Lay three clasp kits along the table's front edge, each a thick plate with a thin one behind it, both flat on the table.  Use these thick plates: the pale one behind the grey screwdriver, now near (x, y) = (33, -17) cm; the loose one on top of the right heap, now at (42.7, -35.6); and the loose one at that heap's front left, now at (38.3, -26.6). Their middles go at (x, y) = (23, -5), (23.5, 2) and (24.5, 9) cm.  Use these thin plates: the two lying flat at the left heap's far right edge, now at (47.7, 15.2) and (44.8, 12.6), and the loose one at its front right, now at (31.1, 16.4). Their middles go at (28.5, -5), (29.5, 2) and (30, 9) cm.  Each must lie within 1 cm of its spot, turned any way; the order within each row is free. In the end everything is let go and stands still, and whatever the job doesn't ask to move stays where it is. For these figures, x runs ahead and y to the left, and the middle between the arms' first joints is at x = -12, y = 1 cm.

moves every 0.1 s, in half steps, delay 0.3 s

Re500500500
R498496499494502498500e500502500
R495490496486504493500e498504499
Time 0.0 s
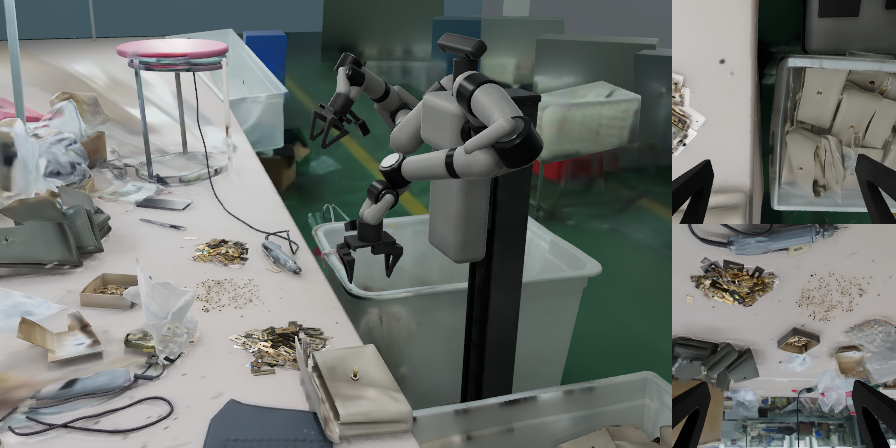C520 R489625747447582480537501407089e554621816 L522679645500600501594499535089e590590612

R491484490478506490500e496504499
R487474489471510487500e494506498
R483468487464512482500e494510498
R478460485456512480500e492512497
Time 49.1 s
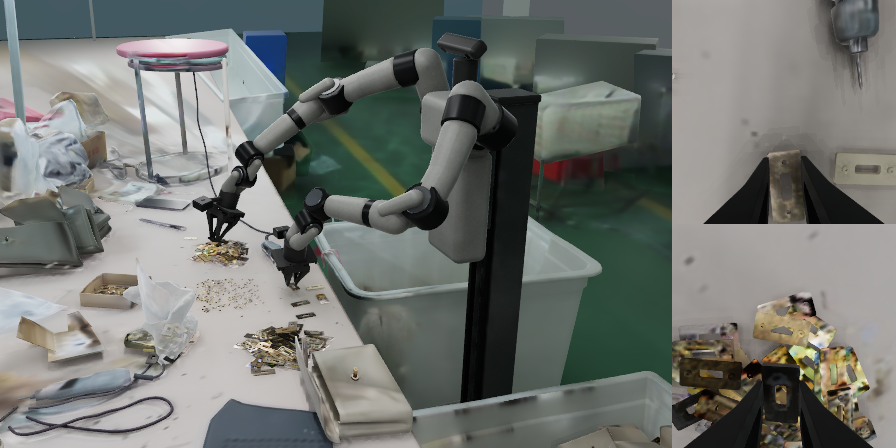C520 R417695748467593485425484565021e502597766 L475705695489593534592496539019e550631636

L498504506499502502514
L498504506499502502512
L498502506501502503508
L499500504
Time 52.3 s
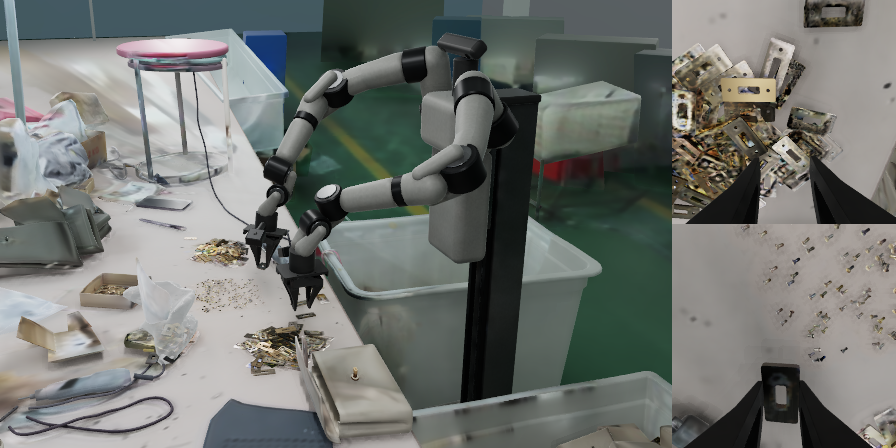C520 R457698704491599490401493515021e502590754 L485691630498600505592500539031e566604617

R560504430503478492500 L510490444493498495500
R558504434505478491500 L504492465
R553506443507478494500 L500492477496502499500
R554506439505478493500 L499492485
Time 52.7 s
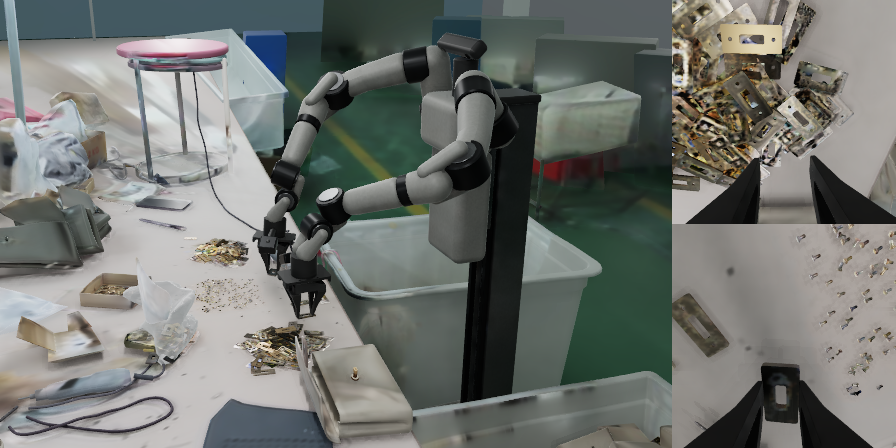C520 R467699695497600493400497504021e502590748 L487690621501600501592499540031e567603616

R553504443505480493500 L499492491
R550504444507480494500 L498494499
R550504444507480494500 L500496500
R551506442507480494500 L500496500
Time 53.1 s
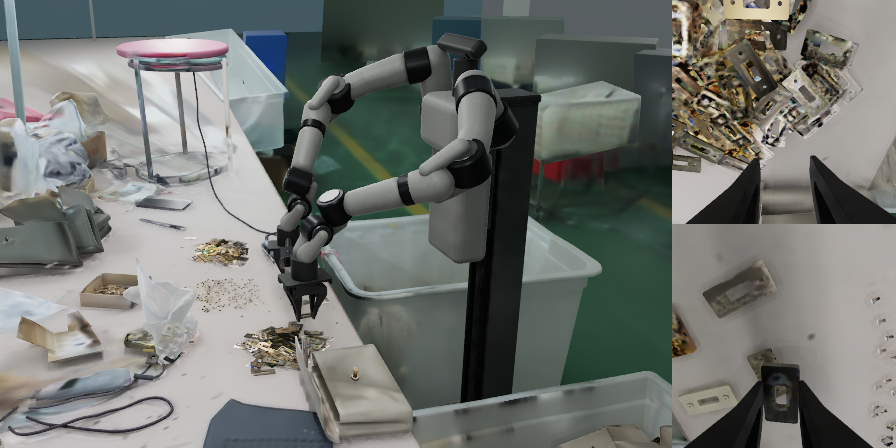C520 R477700683502600497401502489021e503591739 L487690619501600500592499539031e567602616

R553506443505480493500 L500496500
R552508445505480493500 L499496497
R554510445507480492500 L499496497
R542508460507486494500
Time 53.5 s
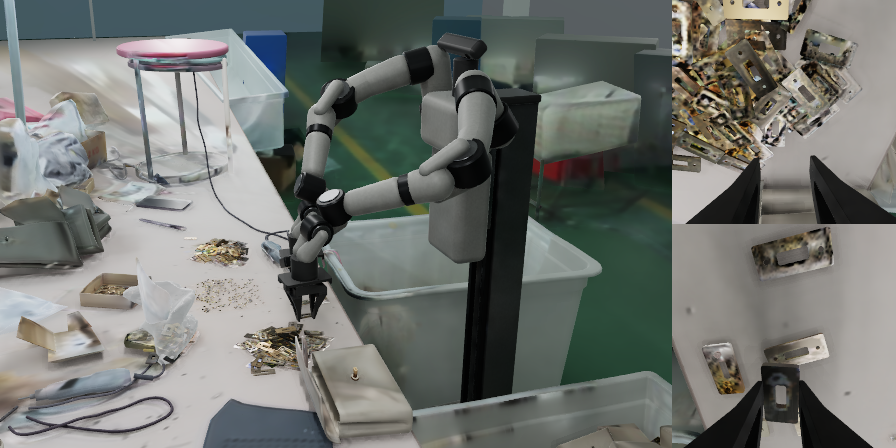C520 R486700672506600501403506476021e506592729 L487690619501600500592499539031e567602616

R540512461502488494500
R537518464504490495500
R525526477503494497500
R523526485
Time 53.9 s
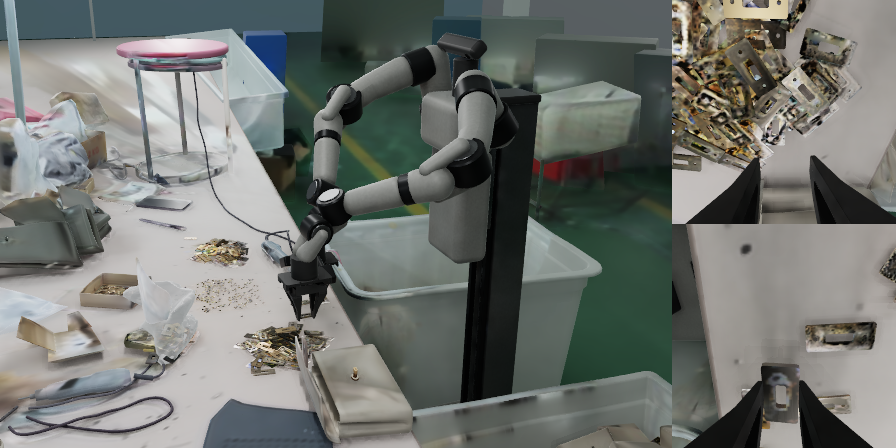C520 R493701665508600505406510468021e508594722 L487689618501600500592499539031e567602616

R510522497
R500514500
R501508498
R503508497
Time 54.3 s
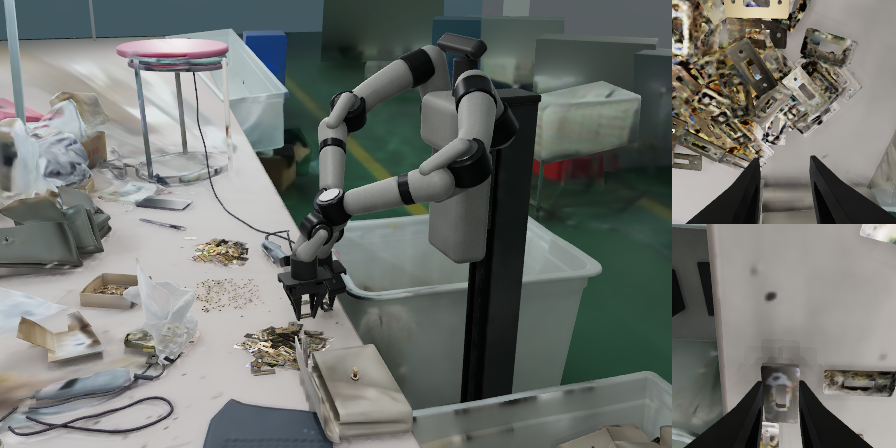C520 R496705662510599507407511466021e510598718 L487689618501600500592499539031e567602616

R503508499498500499514
R503506499498500499513
R505504498501498498508
R505502498
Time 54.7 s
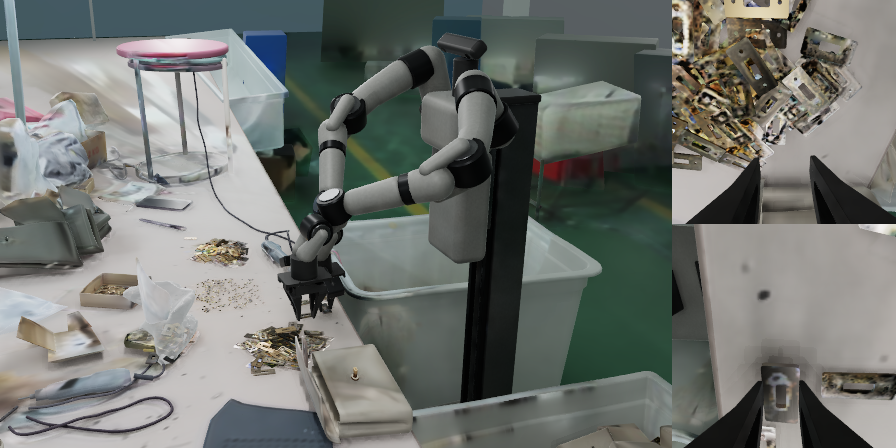C520 R496706662510599507407511466025e510598718 L487689618501600500592499539031e567602616

R503490499
R504476500
R497452509497500501500
R490434522496500505500
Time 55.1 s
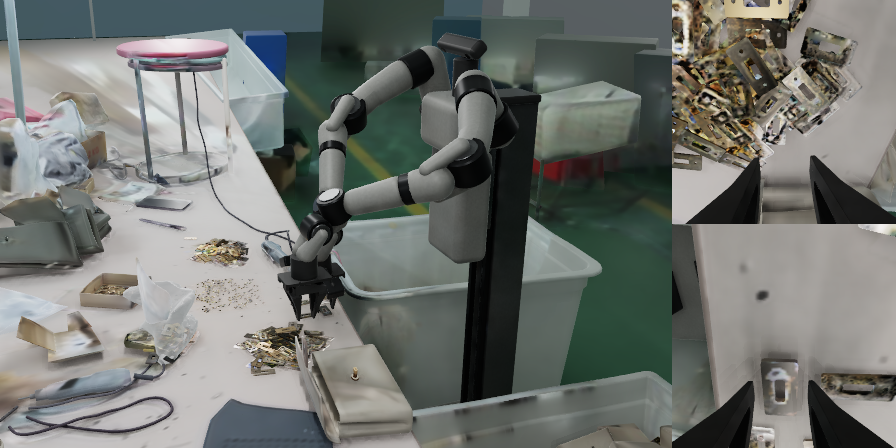C520 R496705661509599507407511465033e510596719 L487689618501600500592499539031e567602616

R476446525499502508500
R469454533498504510537
R475454538495502509537
R476454542497502508523
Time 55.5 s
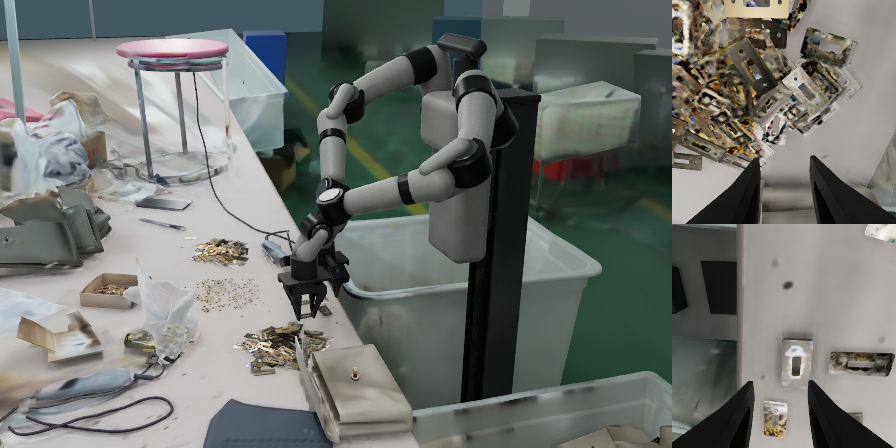C520 R496695664507600505407508464040e508589723 L487689618501600500592499539031e567602616

R473468526498502506505
R482476519498500506500
R491478518
R489476519497500503500
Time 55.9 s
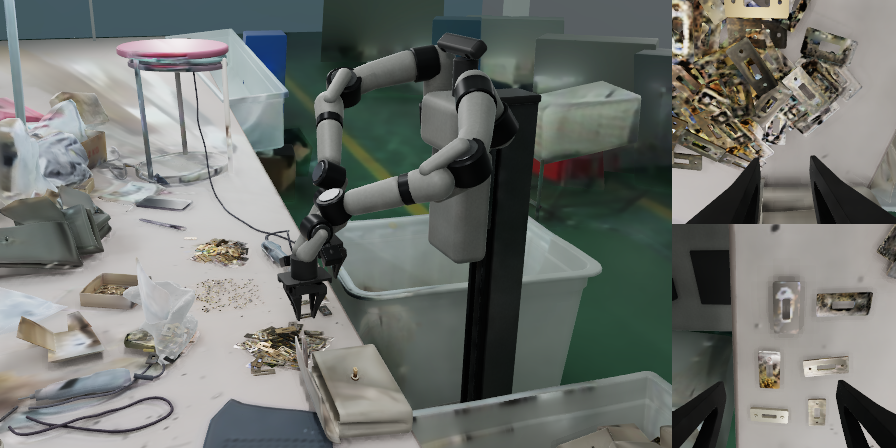C520 R492688671503600504407504465069e507582730 L487689618501600500592499539031e567602616

R487480519e497486526
R490484516499500504500
R492488510
R493488508
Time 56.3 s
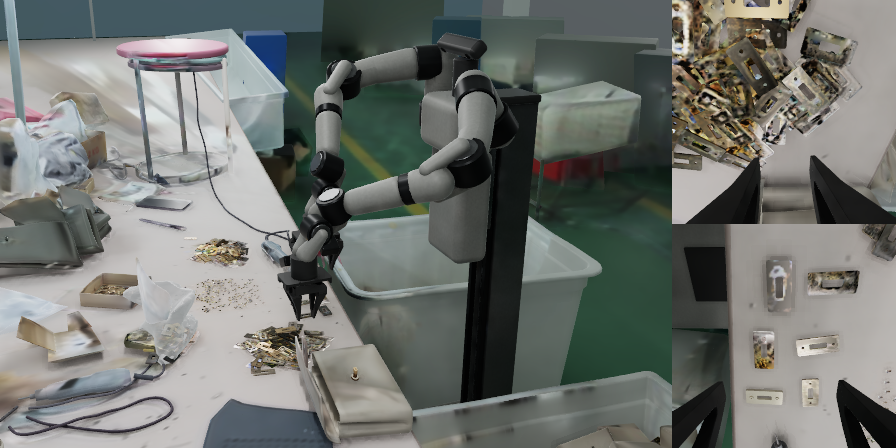C520 R491685675502600502407502464070e507579733 L487689618501600500592499539031e567602616

R492488510499500504500
R492488510
R493490508
R493492506
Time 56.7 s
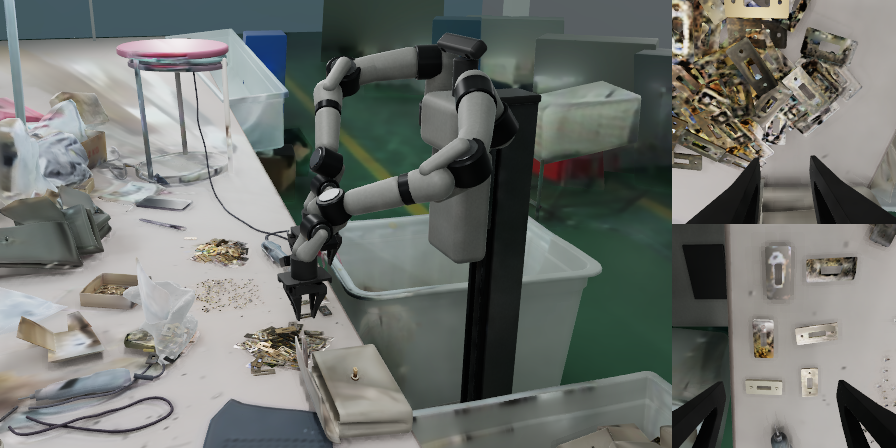C520 R490683676500600502407501464070e507578736 L487689618501600500592499539031e567602616

R499494502
R500496500
hold
hold
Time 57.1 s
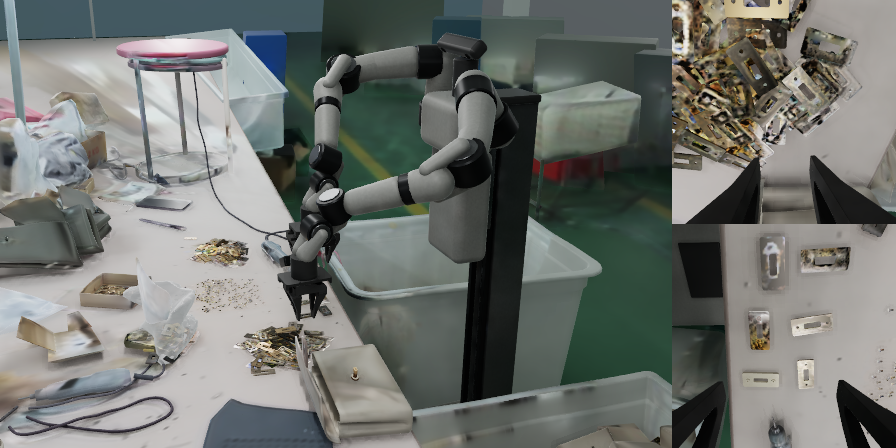C520 R489682677499600501406500465070e507577737 L487689618501600500592499539031e567602616

hold
hold
hold
hold
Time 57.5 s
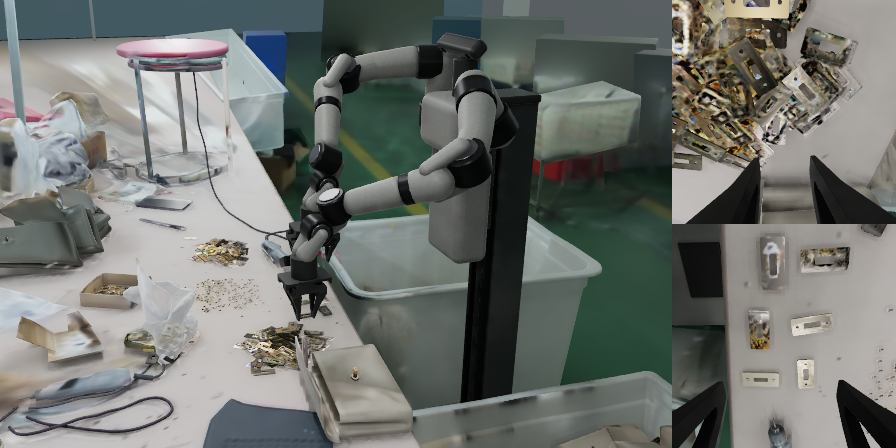C520 R489682677499600501407500465070e507577737 L487689618501600500592499539031e567602616

hold
hold
hold
hold
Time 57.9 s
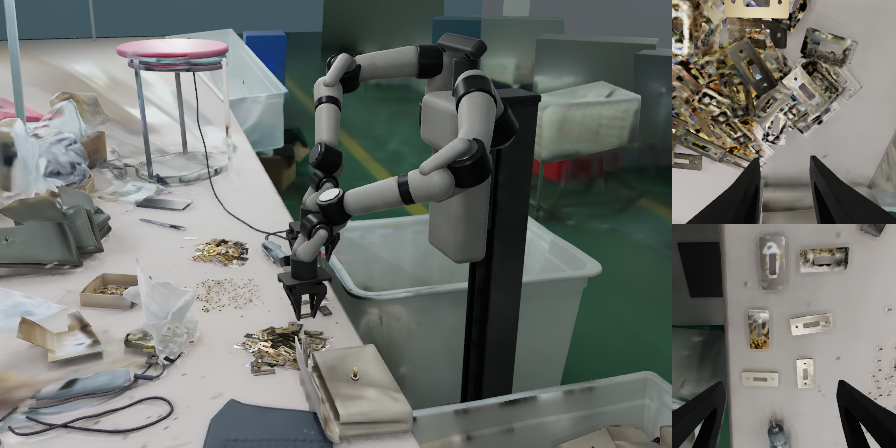C520 R489682677499600501407500464070e507576737 L487689618501600500592499539031e567602616

hold
hold
hold
hold
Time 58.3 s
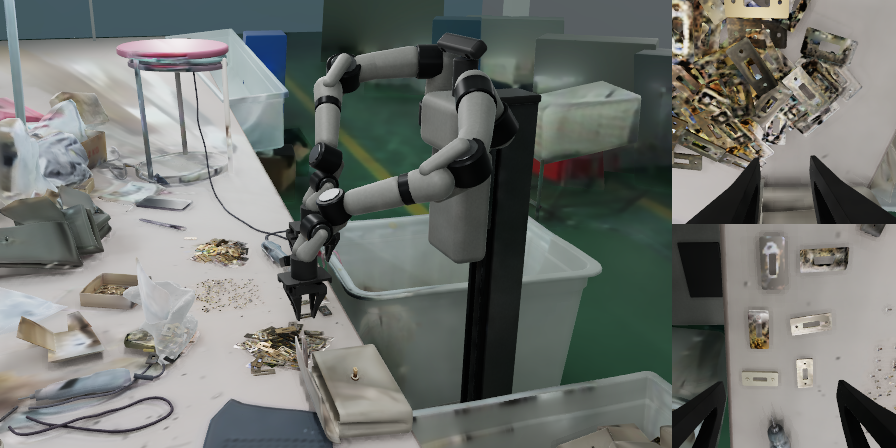C520 R489682677499600501407500464070e507576737 L487689618501600500592499539031e567602616

done
